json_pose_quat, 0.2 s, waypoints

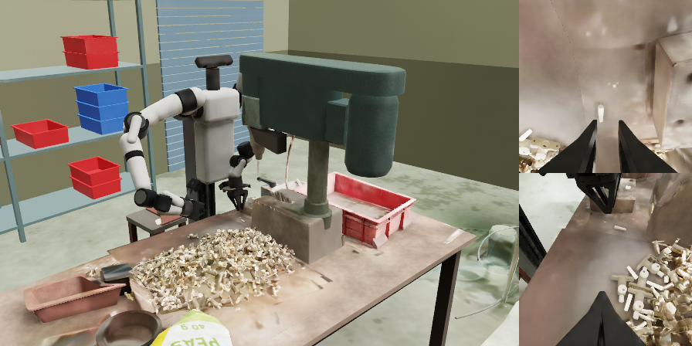R 285 -291 110, -19 86 -46, 98 22 0, 0. L 249 -79 48, 23 -1 -97, 8 100 1, 17. Camera 1577 -1185 832, -69 63 -34, 67 74 0
{"right": {"position": [0.285, -0.291, 0.110], "rotation": [0.405, -0.536, -0.667, -0.323], "gripper": 0.000}, "left": {"position": [0.249, -0.079, 0.048], "rotation": [0.116, 0.039, 0.992, 0.002], "gripper": 0.017}}

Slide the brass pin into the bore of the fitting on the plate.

{"right": {"position": [0.286, -0.292, 0.110], "rotation": [0.401, -0.541, -0.667, -0.319]}, "left": {"position": [0.252, -0.085, 0.044], "rotation": [0.113, 0.042, 0.993, -0.003], "gripper": 0.018}}
